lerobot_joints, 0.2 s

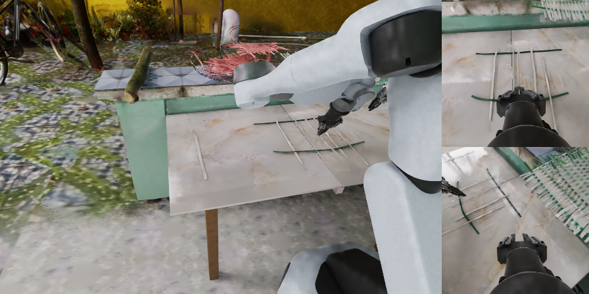R joints 38 32 -108 84 67 -17 -32, 506 -309 71, 23 36 -91, 83 -55 0, 27. L joints 7 -61 61 -111 -118 6 -83, 394 11 52, 40 -3 -91, -6 -100 0, 6. Camera -363 597 655, 77 -18 -61, -23 -97 0
{"right_j1.pos": 38.0, "right_j2.pos": 32.4, "right_j3.pos": -107.8, "right_j4.pos": 84.0, "right_j5.pos": 67.0, "right_j6.pos": -17.4, "right_j7.pos": -32.2, "right_grip.pos": 30, "left_j1.pos": 7.5, "left_j2.pos": -61.2, "left_j3.pos": 61.1, "left_j4.pos": -110.9, "left_j5.pos": -118.3, "left_j6.pos": 6.1, "left_j7.pos": -83.0, "left_grip.pos": 6}

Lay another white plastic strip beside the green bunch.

{"right_j1.pos": 38.0, "right_j2.pos": 32.4, "right_j3.pos": -107.8, "right_j4.pos": 84.0, "right_j5.pos": 67.0, "right_j6.pos": -17.4, "right_j7.pos": -32.2, "right_grip.pos": 31, "left_j1.pos": 7.8, "left_j2.pos": -66.1, "left_j3.pos": 63.7, "left_j4.pos": -106.3, "left_j5.pos": -117.6, "left_j6.pos": 3.8, "left_j7.pos": -82.1, "left_grip.pos": 0}
